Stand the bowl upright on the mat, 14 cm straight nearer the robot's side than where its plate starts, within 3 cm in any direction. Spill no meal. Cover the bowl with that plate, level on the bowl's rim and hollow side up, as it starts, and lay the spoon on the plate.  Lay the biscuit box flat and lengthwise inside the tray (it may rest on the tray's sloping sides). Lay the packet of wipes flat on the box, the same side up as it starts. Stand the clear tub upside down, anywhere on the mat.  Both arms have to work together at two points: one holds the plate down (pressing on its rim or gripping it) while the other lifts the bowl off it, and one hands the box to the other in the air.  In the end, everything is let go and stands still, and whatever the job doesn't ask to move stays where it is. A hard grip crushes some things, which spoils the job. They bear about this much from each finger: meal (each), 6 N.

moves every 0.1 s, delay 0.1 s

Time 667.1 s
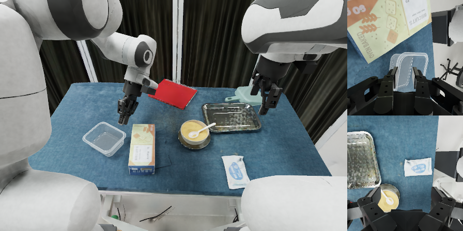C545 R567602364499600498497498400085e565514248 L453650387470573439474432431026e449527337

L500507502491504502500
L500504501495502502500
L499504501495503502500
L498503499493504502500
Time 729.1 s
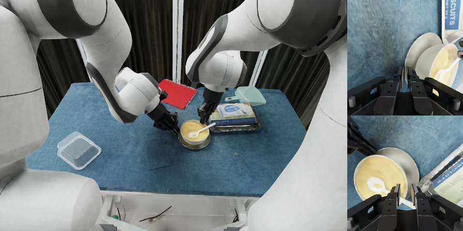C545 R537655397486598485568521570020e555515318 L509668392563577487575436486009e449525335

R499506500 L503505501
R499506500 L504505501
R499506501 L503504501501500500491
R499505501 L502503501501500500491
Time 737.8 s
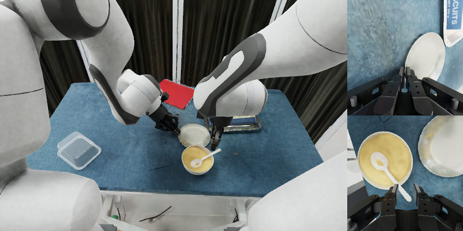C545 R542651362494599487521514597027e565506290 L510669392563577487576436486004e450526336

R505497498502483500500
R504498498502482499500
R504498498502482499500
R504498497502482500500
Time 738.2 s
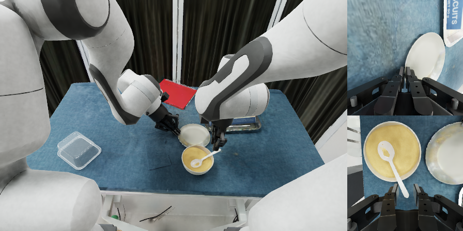C545 R543651362498599488495511599027e567506288 L510669392563577487575436486004e450526336

R504498498503483500500
R504498498503483500500
R503498498503482500500
R503498499502484500500
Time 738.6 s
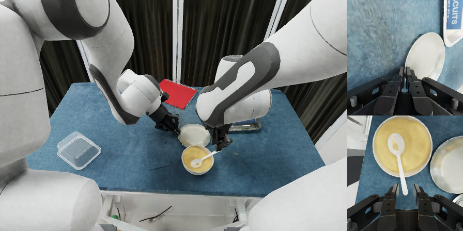C545 R544650361501600492466508594027e568506285 L510669392563577487575436486004e450526336

R504498499502486500500
R502499498501492500500
hold
hold
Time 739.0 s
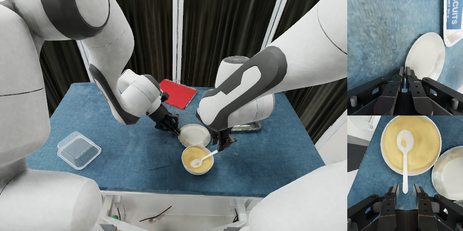C545 R545650360501600494454506589027e569506284 L510669392563577487575436486004e450526336

hold
hold
R500503500
R500508499
R500511499500499500500
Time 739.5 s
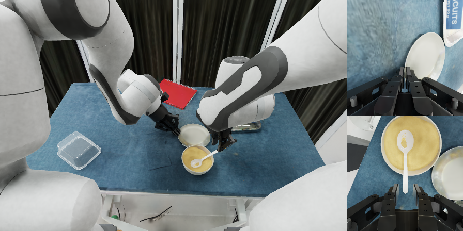C545 R545650360501600494454506589027e569506284 L510669392563577487575436486004e450526336

R500511500
R500508500
R500508500
R500505500
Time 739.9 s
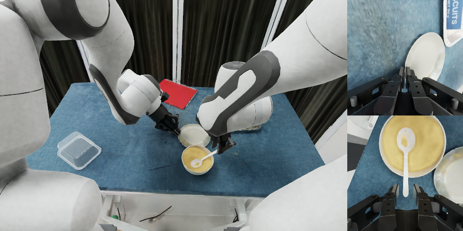C545 R545654360502600494454506588027e567506288 L510669392563577487575436486004e450526336

R499505500
R499505500
R499507499
R500508500
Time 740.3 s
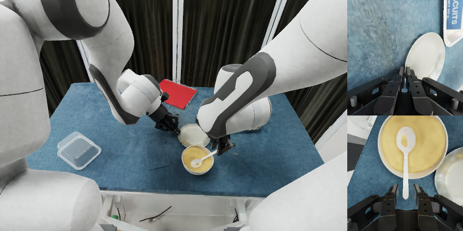C545 R545656360502600494454506588027e566507290 L510669392563577487575436486004e450526336

R500504500500499500473
R500501500500499500473
R500500500500500500476
R500500500500500500485
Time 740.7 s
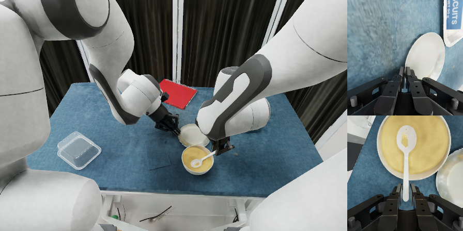C545 R545657360502600494453506588010e566507292 L510669392563577487575436486004e450526336

R500500500500500500490
R500500500500500500490
R500490500500500500490 L500489500
R500480500 L500478500
R501468500 L500466499
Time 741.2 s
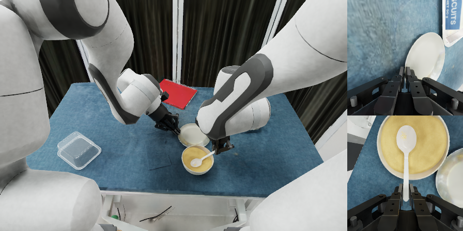C545 R545655360502600495453506588010e567507289 L510667392563577487576436486004e450525335

R501465499 L500465499
R501469499 L499469499
R500474499 L499472499
R501487500 L499485499
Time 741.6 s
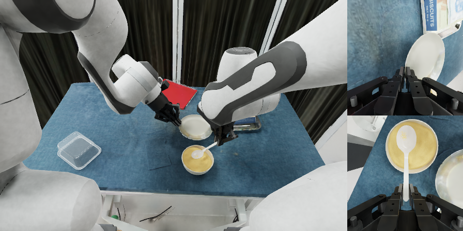C545 R545642360501600495453505588010e573507276 L510654392563577488575436486004e449518326

R501496500 L500495499
R501502499 L500503500
hold
hold
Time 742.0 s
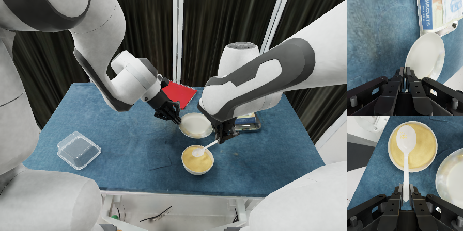C545 R545640360502600494453506588010e574507273 L510651391563577487576436486004e449517323

hold
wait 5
L500499489
L500499478
L500499469
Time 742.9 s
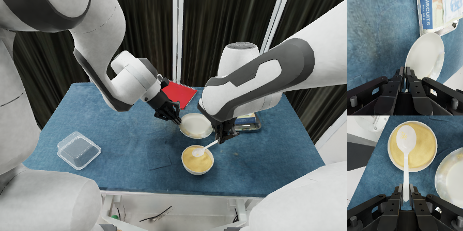C545 R545640360502600494453506588010e574507273 L510651389563577486575436486004e449516322

L500498470
L500499473
L500499475
L500499477500500501496
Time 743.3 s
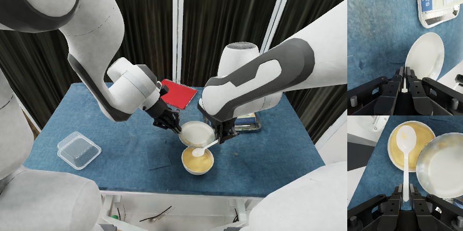C545 R545640360502600494453506588010e574507273 L509651378563577486575436486004e449513315

L501500478
L500499481
L500500482
L499499483
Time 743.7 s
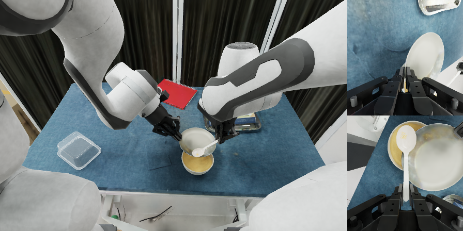C545 R545640360502600494453506588010e574507273 L510651369562577485576436486004e450511309

L500500484
L500500486
L500500487
L500499488500499501496
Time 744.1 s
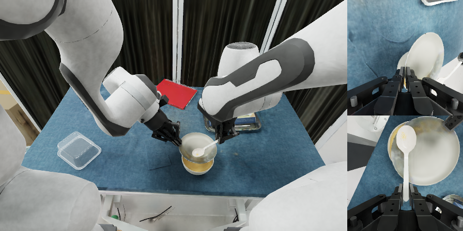C545 R545640360502600494453506588010e574507273 L510651363562577485576436486004e450509305

L499499488
L499501490
L499502491
L500504492
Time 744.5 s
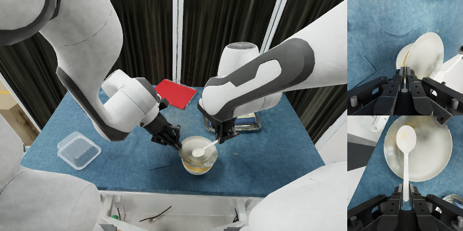C545 R545640360502600494453506588010e574507273 L509651359562577485576437487004e450509302

L500505493
L500504496
L499505498
L499506499
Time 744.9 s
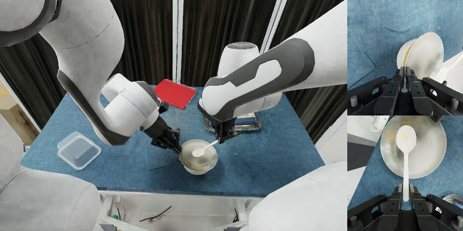C545 R545640360502600494453506588010e574507273 L509652356562577485576437487003e451509302

L500507499
L500507500
L500504501500500500514
L500502500500500500514
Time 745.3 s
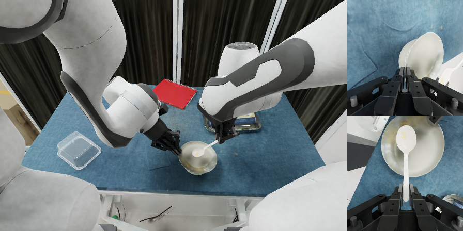C545 R545640360502600494453506588010e574507273 L509655356562577485576437487005e451509304

L499501500500500501513
L499501500501500501505
hold
hold
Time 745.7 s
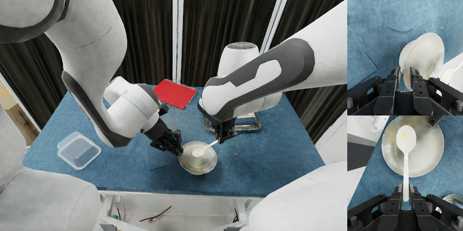C545 R545640360502600494453506588010e574507273 L509655356561578485577437487018e451510305

hold
hold
hold
hold
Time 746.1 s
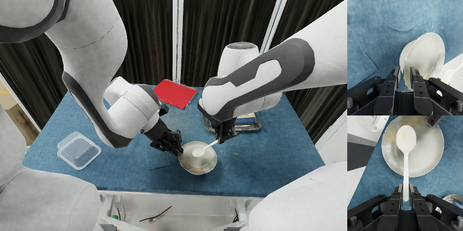C545 R545640360502600494453506588010e574507273 L509655356561578486577437487018e451510304

R496505500499500501490 L495494501
R493510499 L491489502
R490513499499500502490 L488483502
R490511499 L488483501
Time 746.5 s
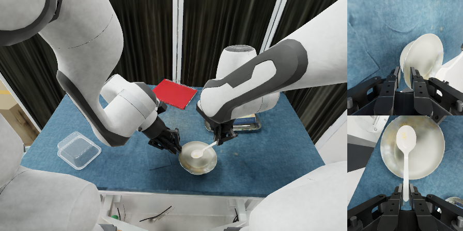C545 R543643360501600493453506588010e573507277 L507651357561578487577437487018e450508299

R491509499499500503490 L486479501
R491509499498500503490 L484475502
R492509499498500503490 L485475502
R493508500 L487479501
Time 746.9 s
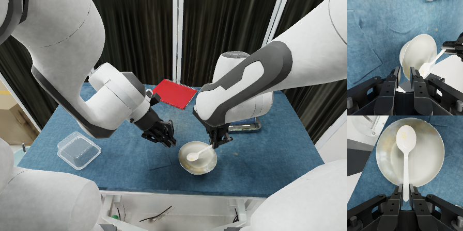C545 R541647359499600492453506588010e571506281 L502643358561578487577437486018e448507291

R494507500499500502490 L493490499
R495508499 L497497499
R496507500499500502490
R496507500
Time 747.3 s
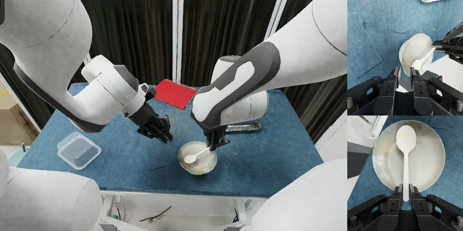C545 R539650359497600491453507588010e569506286 L499639358561578486577437487018e447506285

R497506500
R498506500
R498506500
R499505500
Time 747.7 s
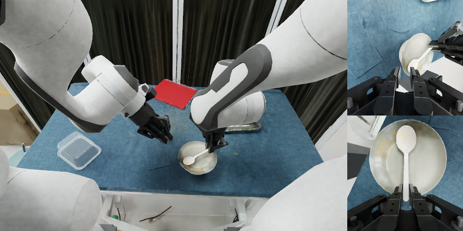C545 R538653359497600491453507588010e567506288 L499639358561578486577437487018e447506285

R499503500
hold
R499500500500500501518
R499500500500500501518
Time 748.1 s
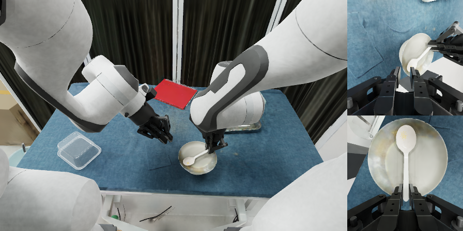C545 R538654359496600491453506588010e567506290 L499639358561578486577437487018e447506285

R499500500500500501518
R499500500500500500510
R499491500
R500482500
